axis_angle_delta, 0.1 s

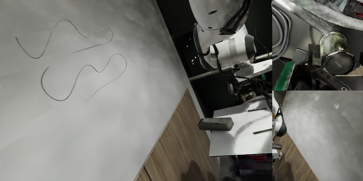R 250 -200 53, 7 -19 -98, 94 34 0, 83. Camera 239 607 434, 58 -79 -18, -77 -47 -44

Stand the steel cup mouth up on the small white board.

position: 0.1 -0.4 -0.7; rotation: -0.95 0.21 0.22 0.6; gripper: 8.3
